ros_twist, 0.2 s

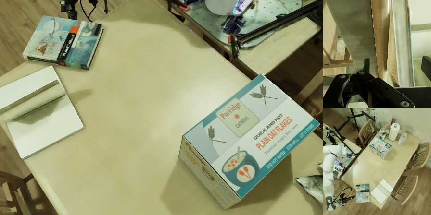R 525 -366 -5, 60 80 0, 5 -5 100, 75. Camera 791 509 833, -30 -34 -89, -75 66 0

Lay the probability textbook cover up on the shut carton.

twist: {linear: {x: -0.001, y: 0.000, z: 0.002}, angular: {x: -0.01, y: -0.01, z: 0.00}}
gripper: {position: 0.075}
